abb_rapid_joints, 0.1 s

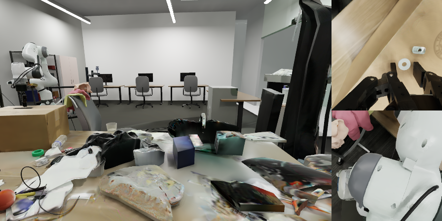R joints 5 4 -23 -131 3 140 58, 520 -167 273, 10 -1 -100, 98 20 9, 26. Camera 2338 -58 540, -79 58 -22, 59 80 0
MoveAbsJ [5.0,4.2,-23.4,-131.0,3.2,140.4,58.0], vmax, fine, tool0;
g_MoveTo 26.4;

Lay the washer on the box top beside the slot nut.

MoveAbsJ [4.8,1.4,-23.9,-129.9,1.2,136.6,58.6], vmax, fine, tool0;
